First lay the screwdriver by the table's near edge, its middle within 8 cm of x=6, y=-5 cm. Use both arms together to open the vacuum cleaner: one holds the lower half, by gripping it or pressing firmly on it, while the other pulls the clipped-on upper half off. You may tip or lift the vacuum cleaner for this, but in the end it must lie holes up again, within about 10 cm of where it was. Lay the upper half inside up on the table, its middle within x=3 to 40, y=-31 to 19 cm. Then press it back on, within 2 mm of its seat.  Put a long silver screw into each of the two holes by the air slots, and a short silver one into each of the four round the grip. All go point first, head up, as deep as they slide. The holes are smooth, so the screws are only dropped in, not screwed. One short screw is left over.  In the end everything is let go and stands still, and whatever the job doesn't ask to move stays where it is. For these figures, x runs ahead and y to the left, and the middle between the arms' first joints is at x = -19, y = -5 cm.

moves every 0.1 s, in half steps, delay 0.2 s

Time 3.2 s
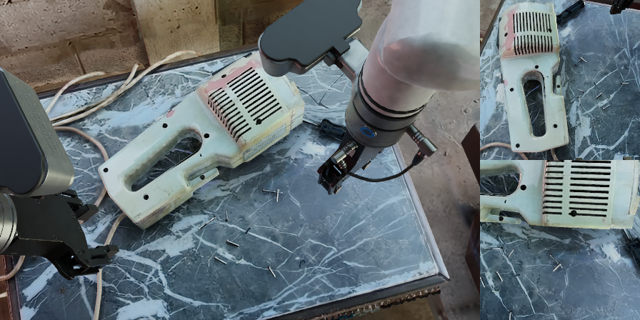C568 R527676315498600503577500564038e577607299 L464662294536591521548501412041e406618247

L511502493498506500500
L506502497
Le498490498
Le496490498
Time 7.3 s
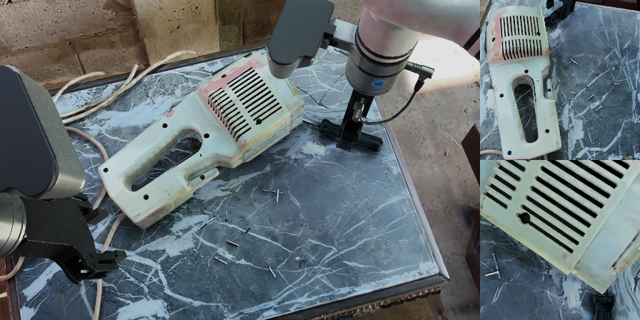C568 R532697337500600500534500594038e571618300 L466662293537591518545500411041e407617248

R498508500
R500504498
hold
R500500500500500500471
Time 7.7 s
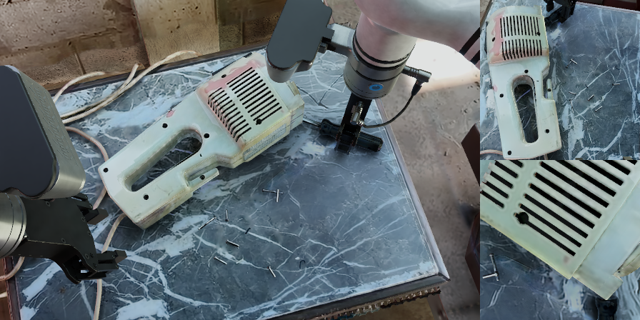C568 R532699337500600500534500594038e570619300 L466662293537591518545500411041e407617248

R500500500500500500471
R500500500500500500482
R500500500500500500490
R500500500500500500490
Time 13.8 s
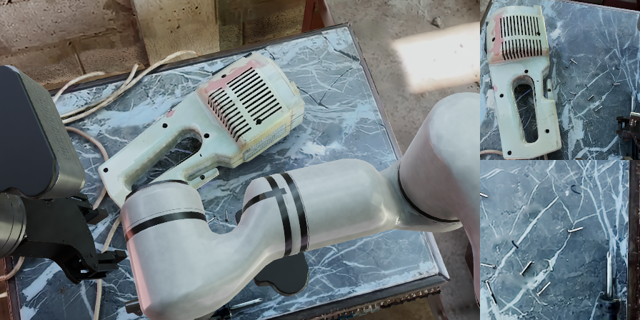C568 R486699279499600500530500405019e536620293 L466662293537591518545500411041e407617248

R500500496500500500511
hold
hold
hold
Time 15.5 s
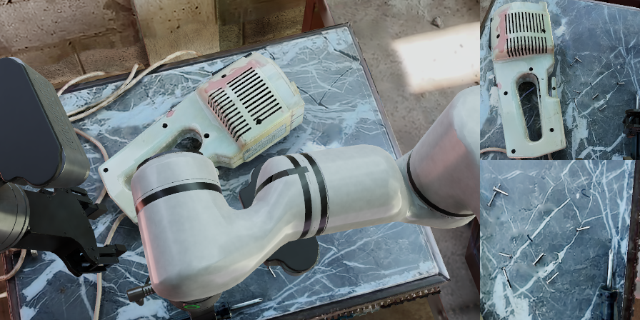C568 R486689284494600499537501407032e539619295 L466664298534592518548500412041e409616251

R501476566499494512500e531502511 L514520562495490508500
R505478565499496510500 L516518562495492506500
R503478565499494510491 L518518562495490506500
R501478568499494512491 L517520564497490508500
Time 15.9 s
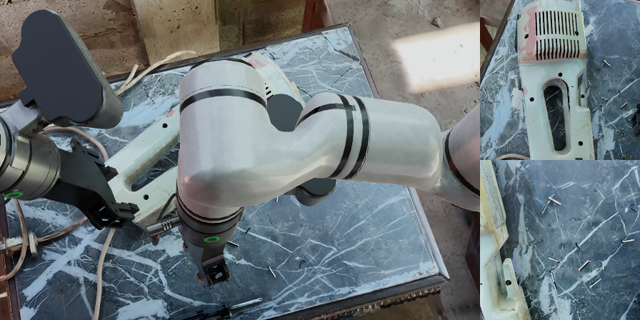C568 R486684296487599497543503410032e546618297 L468667309528594517553500415041e418614258

R503480567499496510494 L518520560497490506500
R501482564499494510500 L516522556495490506500
R500484560499494510500 L515522550495492506500
R499484552501496510500 L516520542497492506500
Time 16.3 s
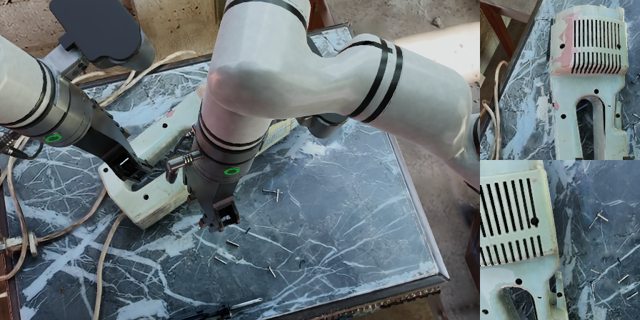C568 R487681309480598495549505413024e549616299 L469672322522596517560500420041e429612264

R498486542501498508500 L513516533497492506500
R498494534499498508500 L508520519498496504500
R499500526499496506500 L507522509500496502500
R500504522499498506500 L502522502
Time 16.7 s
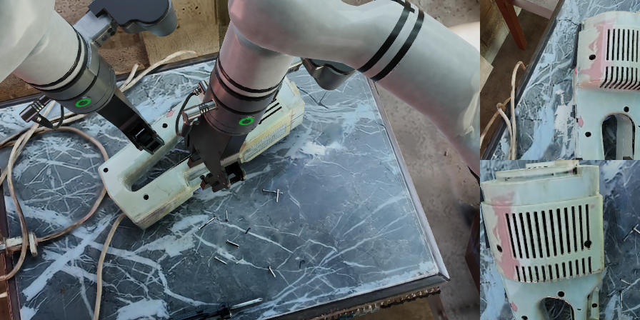C568 R487679317475597494552508415024e550615299 L471676329518597516564501423041e438610268

R498504518502498504500 L500520502498498502500
R499502514502498504500 L500516502
R501502514 L502512502500498502500
R501502514500500504500 L502512502
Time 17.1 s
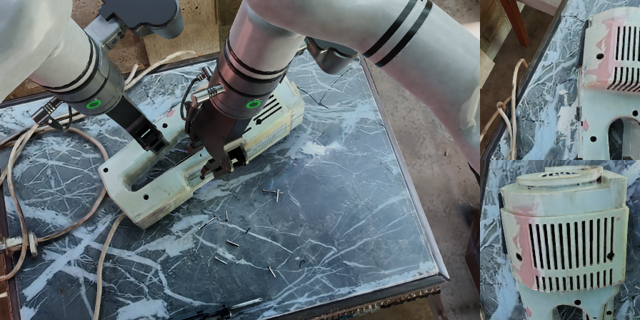C568 R486680321472596493554510416024e551615299 L471679330516597516565501424041e440611269

R499502514 L500514502500498502500
R501502514500498502500 L500514500
R499500508 L502510500
R496498502 L500506500
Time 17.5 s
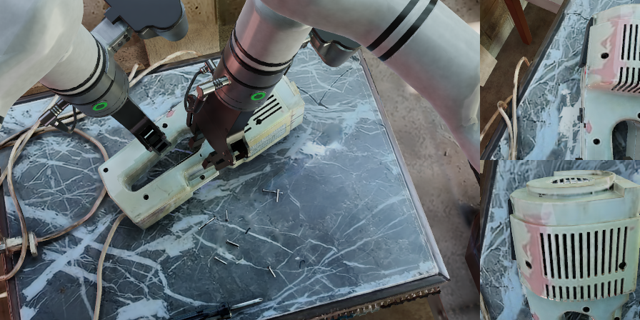C568 R487681323471595493555511417024e551615299 L472681330515597516566502425041e440612269

R496498500
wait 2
R492510499 L500522502
R488520499500502502500 L500538502498500502500
R494518499 L500532500
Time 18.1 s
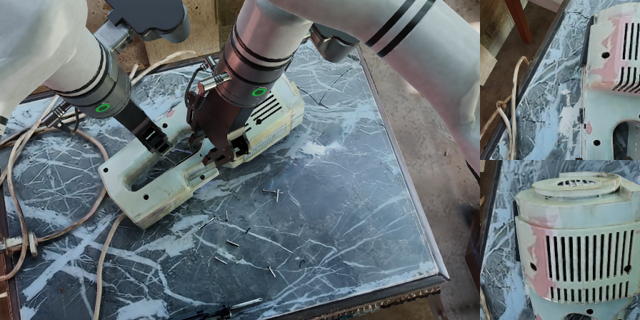C568 R486681324470595493555511417024e550616299 L472683331515597517566503425041e441613269

R500518500 L502526500
R498518500 L502526502
R498518498 L502526500
R498516500 L504522500
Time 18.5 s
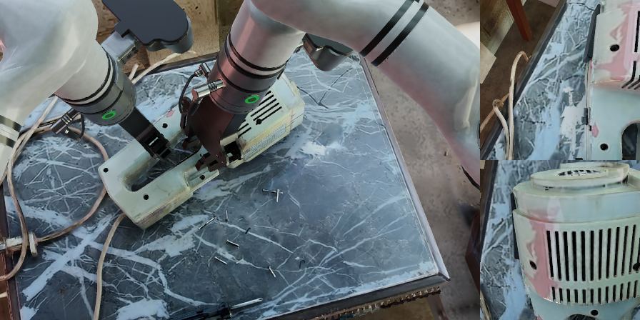C568 R484684323469595493554511417024e550618299 L472689331514598516566502425041e442616269

R500514500 L502518500
R502512500 L500514500
R502510502 L500512500
R500510502 L500512500
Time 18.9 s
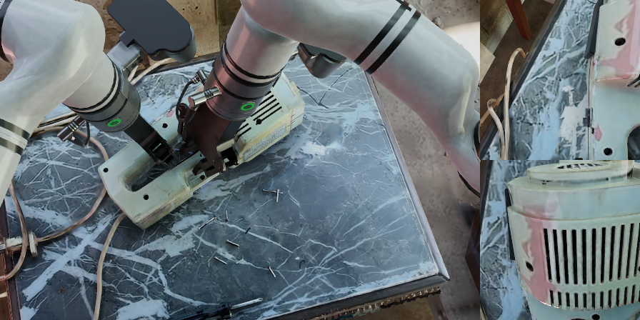C568 R484687323469595493554511417024e550619299 L472693331514598516566502425041e442618269

R500510502 L500512500
R500508500 L502512502
R502506500 L500508500
R504504500
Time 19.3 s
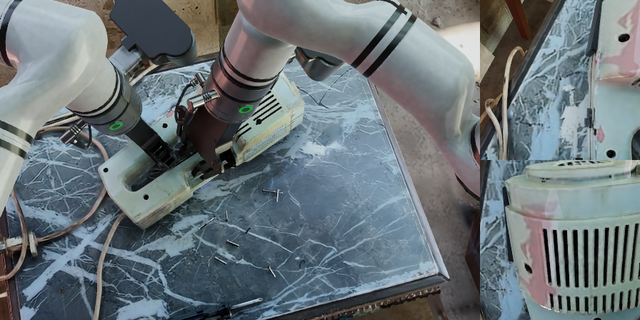C568 R483688323469595493554511417024e549620298 L472695331514598516566502425041e442619269

R504504502500500498476 L500500500500500500474
R504504502500500498476 L500500500500500500474
R502502504502500500484 L500500500500500500483
R502502504502500500484 L500500500500500500483
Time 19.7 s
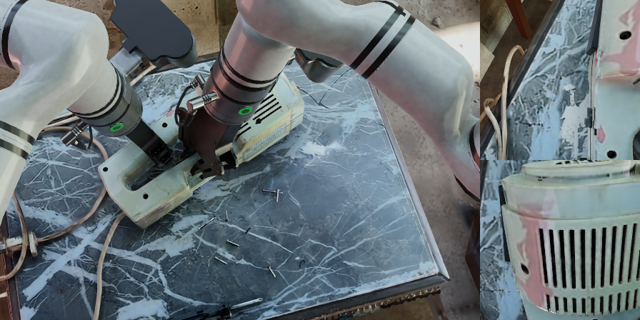C568 R483688323469595492554511417017e549620298 L472696331514598515566502425033e442620269

R502502502500500500484 L500498500500500500483
hold
hold
hold
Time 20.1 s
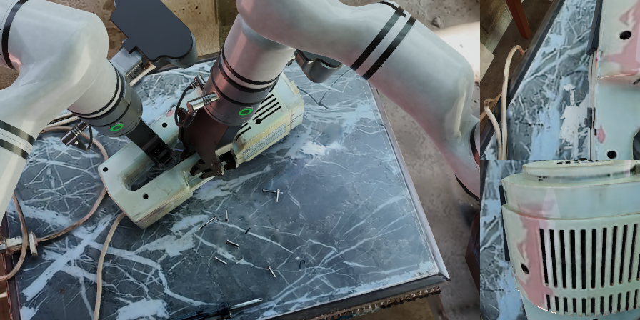C568 R483688323469595493554511417017e549620298 L472696331514598515566502425033e442620269

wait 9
R502502502
R502496502
R502492502
R502490502502500496490
R500488502505500494490
R498486502507500493490
R498486500507500493490 L498504500
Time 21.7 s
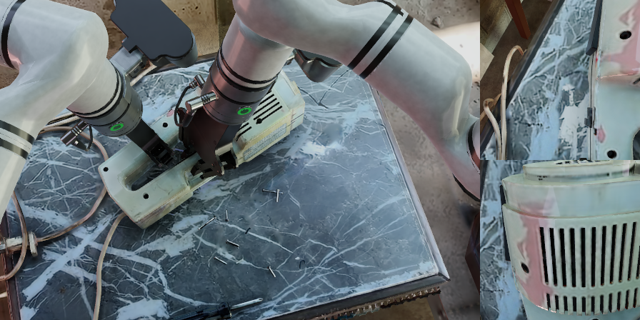C568 R484688322471596494554511417017e548619298 L473695331515598515566502425033e442619269

R496488500 L498504500
R496492500
R496494500
R498496500
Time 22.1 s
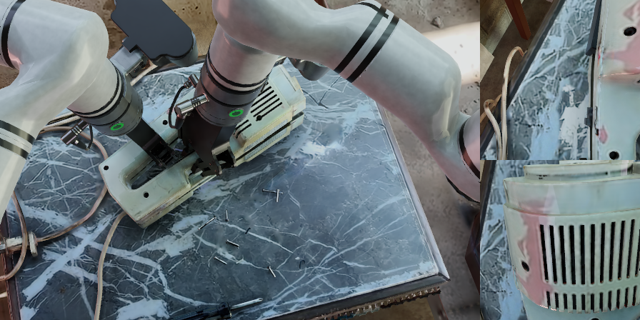C568 R484686323475597496554511417017e547617298 L472695331515598516566502425033e442619269

R498496500
hold
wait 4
L500500500500500500514
L500500500500500500508
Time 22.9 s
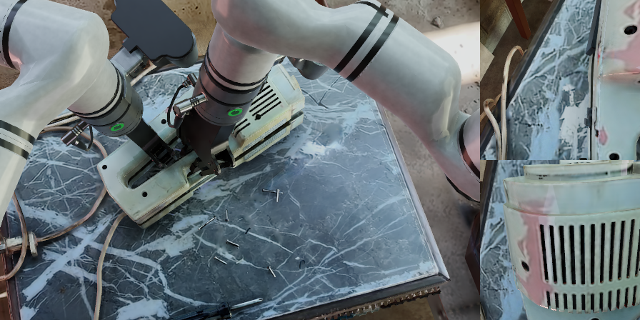C568 R483686323475597497554511417017e546617298 L472695331514598515566502425033e442620269

L500500500500500500505
hold
hold
hold
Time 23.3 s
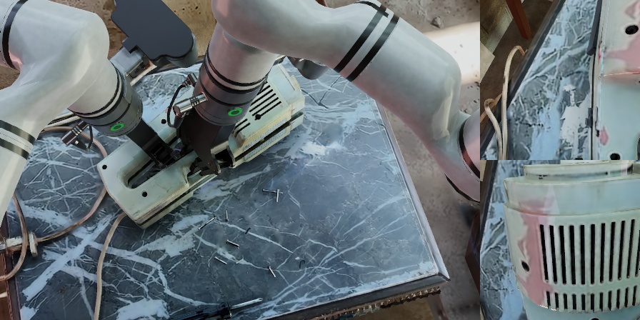C568 R483686323475597496554511417017e546617298 L472695331514598516566502425041e441619269

L500482498502500498500
L500464498503500494500
L498458500503502494500
L494462501
L498476500
L502488502
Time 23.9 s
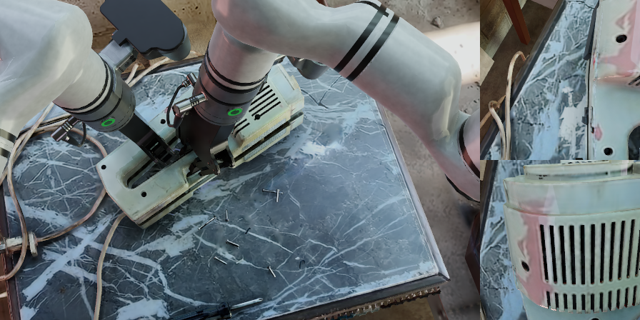C568 R483686322474597496555511417017e546617298 L472689331517597516566501425041e439618269

L504496500500500498475
L504496500500500498475
L502496502502500500483
L502496502502500500483
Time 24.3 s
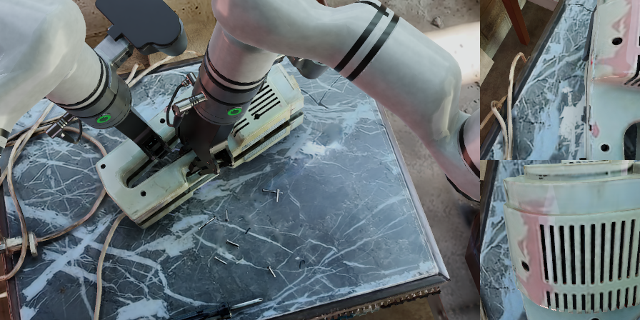C568 R483686323474597497554512417017e546617298 L472688331517597516566501425033e439617269

L502496502500500498483
L502496502
L502496502
hold
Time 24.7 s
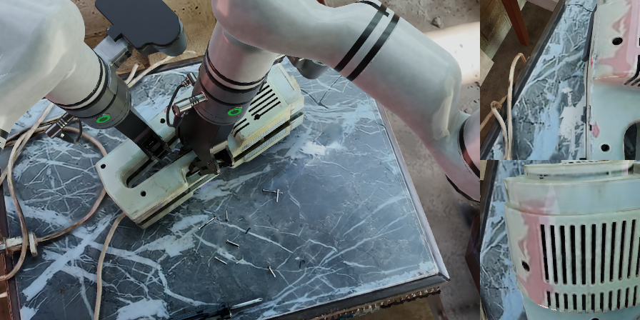C568 R483685323474597497554512417017e547617298 L472688331517597516566501425033e439617269

hold
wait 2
R500502500500500500514
R500502500500500500509
R500502500500500500506
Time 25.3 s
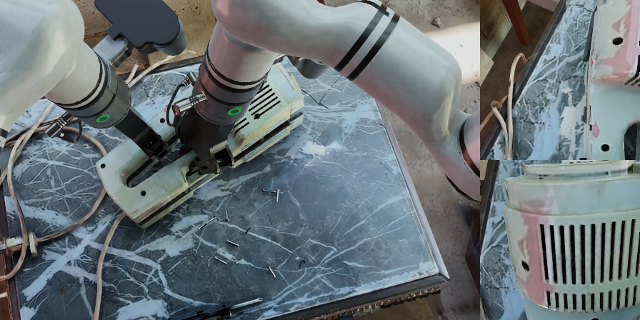C568 R483685323474597497554512417018e547617298 L472688331517597517566501425033e439617269

L494504499
L494504499
L494504499
R508472499 L494504499
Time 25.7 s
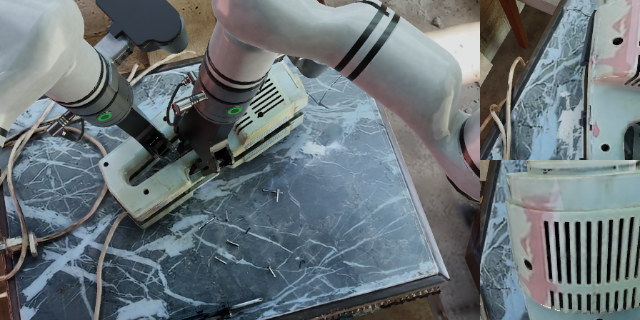C568 R483685323474597497554512417024e547616298 L473687331518597517566501425033e439616269

R516442500 L496504500
R514448499 L496502502
R519450496503492512500
R527442491506486523500 L504500496
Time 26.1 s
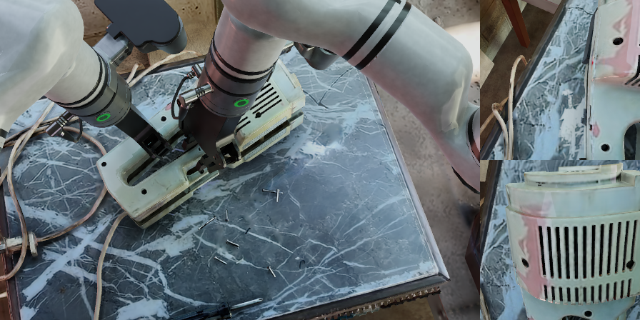C568 R486679322475597496555511417025e550614299 L471688331517597517567502425033e439617269

R528458501506492517500 L506500497
R526468497508492519500 L503474494
R526462487509484529500 L499448492
R535462490511484533521 L501430492503492494490
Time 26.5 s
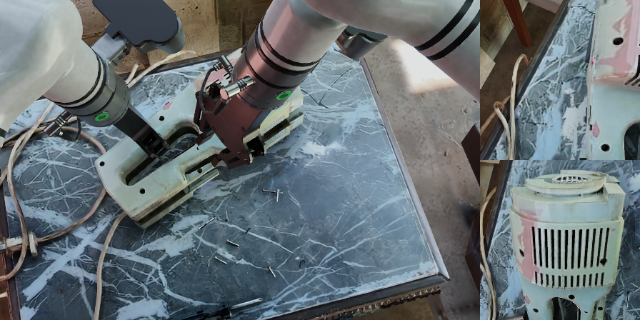C568 R490671318463593496561521424025e563616300 L472687330517597516566501425033e438615268

R535466492511486531521 L503430486501484488490
R533466489513486531513 L508454483502480480490
R529466489513488533500 L510480483500474476490
R529468489513488533500 L510492481499474472490
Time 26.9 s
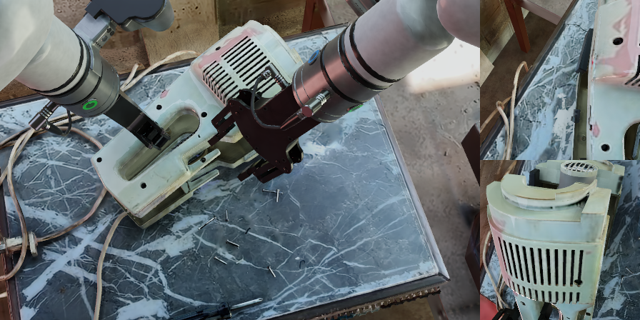C568 R496663314443582496564541435044e582623297 L473674328524595520574495433033e433613266

R529470491515488532500 L512492483499476472490
R529470491517490532500 L512492483499476470490
R527470489515492532500 L514494483499478470490
R526470487515492532500 L512494483497478468490
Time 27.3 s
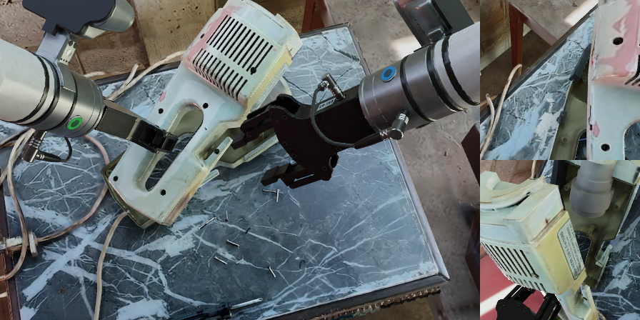C568 R502657311426567497558562448045e596634289 L477672324539589524582478448033e423620261

R526470487517492534500 L514494483495480467490
R526470487517492534500 L514494483496480465490
R526470487517494532500 L516492484496482465490
R526468487519494532500 L516494482494484465490
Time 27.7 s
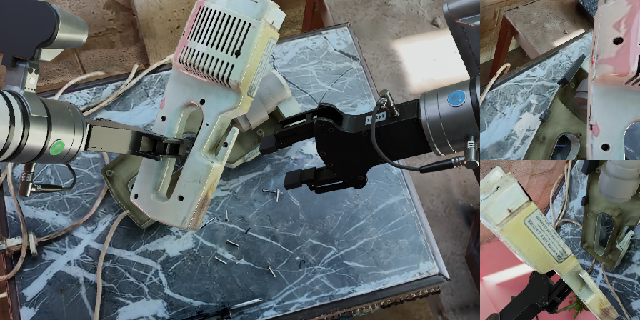C568 R507651307412548497545580461045e603645278 L480670321555578530582457462033e415629254

R528470485519496532500 L516492482494484463490
R526472487519496530500 L516492482494486461490
R522474486519496530500 L516494484492486461490
R509482489521498530500 L518494484490488463490
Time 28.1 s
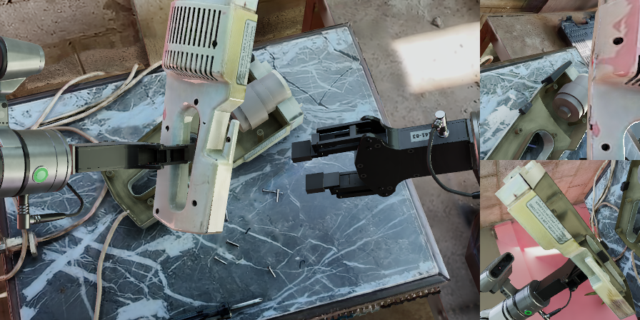C568 R513645303404528498528593478045e603656267 L483667317570563534571436472033e411640245

R499490492521500530500 L518490482490488463490
R478506496521502530500 L518488482490490461490e520560460
R464518500523502531500 L518490482490492461490e526560462
R474514503510502519500 L522492480486492460490
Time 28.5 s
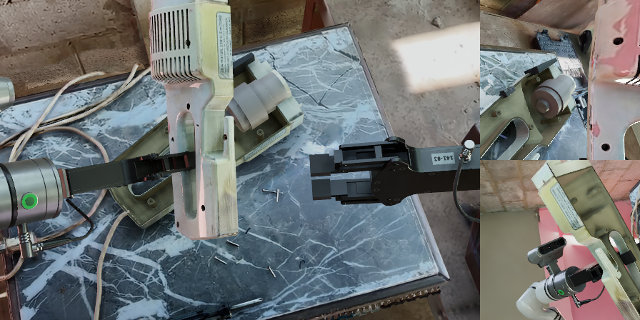C568 R512643301400508499508600496045e598665259 L486665314581545537554418483033e413651236

R492502503499502506500 L520490480486492460490
R501498506 L518488482486494462490
R501500506 L518488482484496462490
R501500506 L518486482482496462490
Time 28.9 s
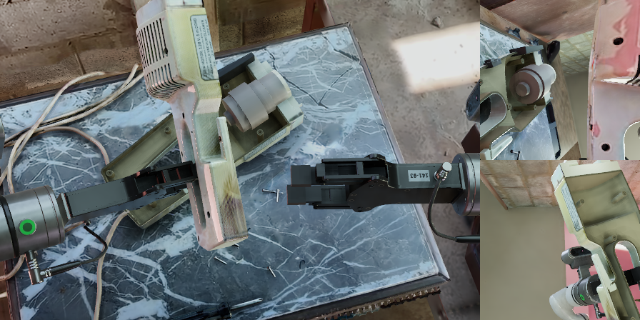C568 R509645300400500499500600500045e591671255 L490664310589526537531405493033e418661229

R501500506 L518488480480496462490
R475498505 L518488480480498464490
R451498505 L518488480479500466490
R460498498 L513492487488502479490
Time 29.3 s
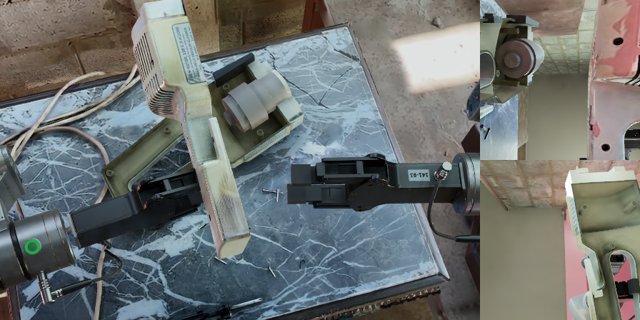C568 R507645301400500500500600500045e590671255 L493661306593507537505400507033e423667225

R468498499 L505496494497500492490
R466500498
R464498496
R470498499
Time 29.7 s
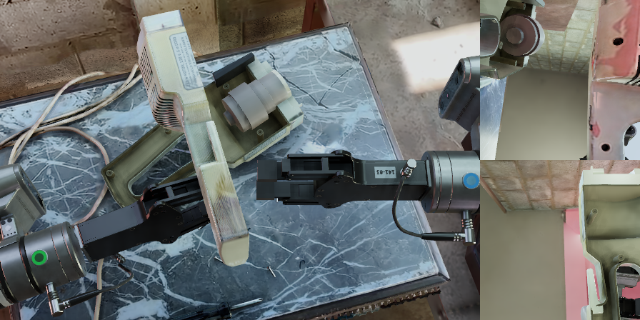C568 R500645301400500500500600500045e587672256 L495660304593501536496401513033e426669223

R478498498e506496503
R484498498e512494501
R490500501 Le490494499
R488500501 Le488494499
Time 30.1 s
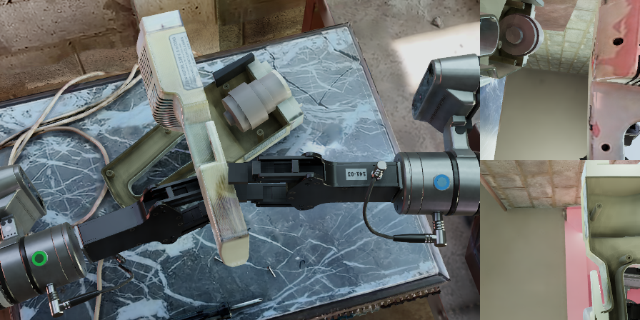C568 R495645301400500500500600500045e585673256 L495660304593501536496401513033e426669222

R486500499
R486498499
R486500499e508496503
R490500499e512494503
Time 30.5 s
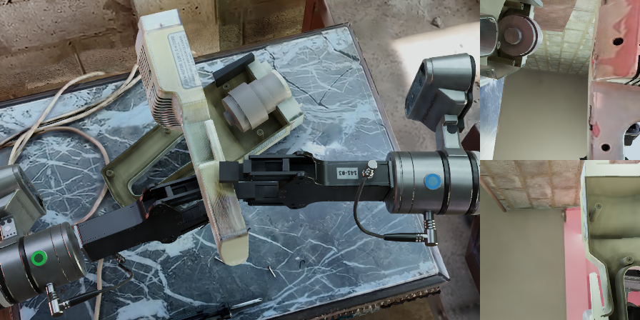C568 R493645301400500500500600501045e586672257 L495660305593500537495401513033e425669222

hold
hold
R498500498500498500470
R498500498500500500470
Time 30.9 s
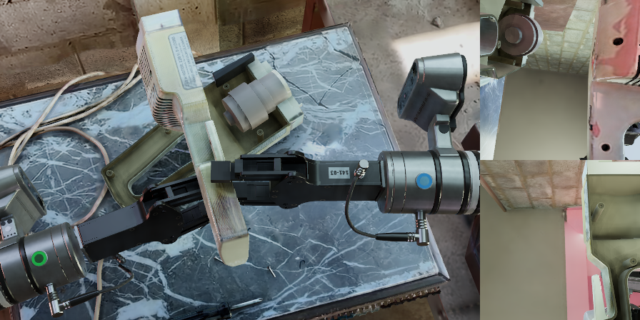C568 R491645301400500500500600500045e587672257 L495660304593501537496401513033e425669222

R500500498500500500481
R500500500500500500484
R500500500500500500484
R500500500500500500484
